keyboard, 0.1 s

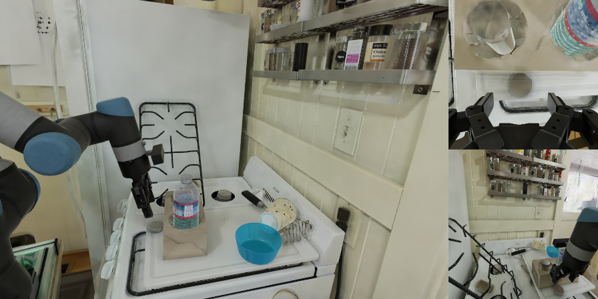R -192 369 598, 24 97 5, 21 0 -98, 72. Camera 513, 2 31 95, 100 -5 0

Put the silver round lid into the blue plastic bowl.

-
